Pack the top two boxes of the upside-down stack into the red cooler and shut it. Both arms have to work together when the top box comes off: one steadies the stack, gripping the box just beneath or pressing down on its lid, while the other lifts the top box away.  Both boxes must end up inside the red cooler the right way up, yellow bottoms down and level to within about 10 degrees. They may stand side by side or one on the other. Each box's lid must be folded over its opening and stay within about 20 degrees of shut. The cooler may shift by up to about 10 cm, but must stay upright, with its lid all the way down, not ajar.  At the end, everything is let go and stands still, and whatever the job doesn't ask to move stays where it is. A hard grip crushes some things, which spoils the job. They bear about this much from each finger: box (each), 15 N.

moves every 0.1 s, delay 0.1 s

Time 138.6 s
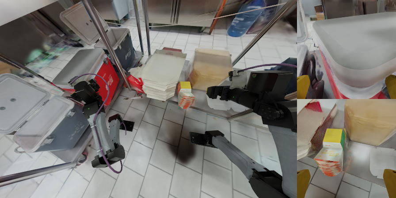C562 R589607317502564576600501496092 L383603331422515561562504578094

L507494481506490502500
L510489481504490502500
L512486479502490502500
L511473476501489502500
L506465474500487501500
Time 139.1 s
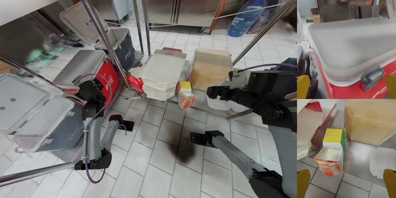C562 R589607317502564576600501496092 L392596330425510565565499576094

L502462475497485502500
L501465477495485502500
L496483478494486504500
L490498479493486505500
L486510478493488507500
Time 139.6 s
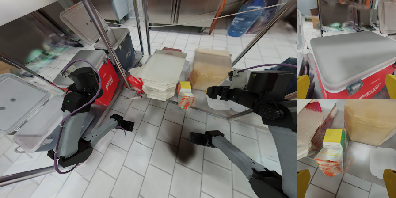C562 R589607317502564576600501496092 L397581329423512562562495578094

L488506481495490506500
L490503485496492506500
L491502486497493505500
L492501489497494505500
L495501492498496503500
